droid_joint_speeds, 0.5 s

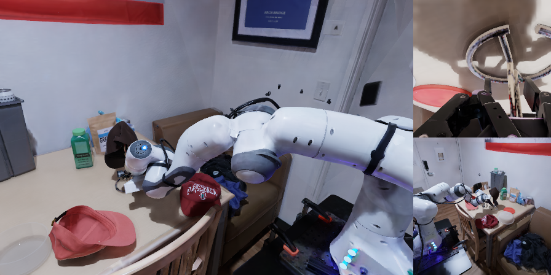R joints 39 87 -31 -53 -8 164 62, 819 289 51, 64 -15 -75, 22 98 -1, 43. Camera -54 625 691, 68 -59 -43, -63 -77 7

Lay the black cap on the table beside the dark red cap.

[0.00, -0.01, 0.01, 0.00, -0.02, 0.00, 0.01, 0.52]
